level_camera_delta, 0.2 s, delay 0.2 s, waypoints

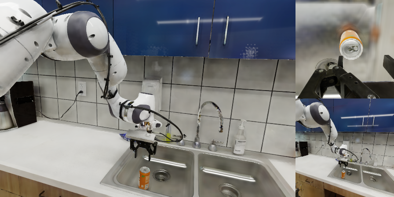R -5 470 761, -2 100 1, -96 -2 27, 69. Camera 516, 1 19 98, 100 -4 0

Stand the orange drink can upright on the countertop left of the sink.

R509572502504499499517
